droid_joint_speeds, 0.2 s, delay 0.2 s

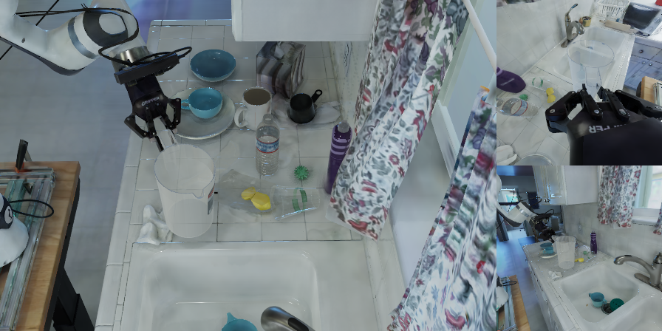R joints 10 -11 26 -145 -51 116 -50, 429 104 252, 38 -65 -65, -87 -49 -2, 30. Camera 601 -781 1174, 1 66 -75, 100 -2 -1

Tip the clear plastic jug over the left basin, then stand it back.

[0.02, 0.24, 0.02, 0.03, -0.17, -0.05, 0.23, 1.00]
